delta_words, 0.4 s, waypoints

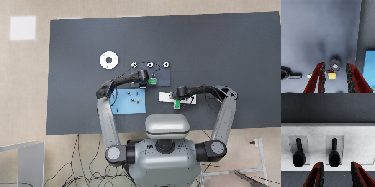R 251 1435 172, -1 100 1, -100 -1 6, 28. L 18 1453 272, 0 100 0, -4 0 -100, 22. Camera 1482, 0 99 13, 100 0 0

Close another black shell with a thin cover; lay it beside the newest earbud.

R right 0 open 1 L up 57 away 1 tipaway 0 close 1
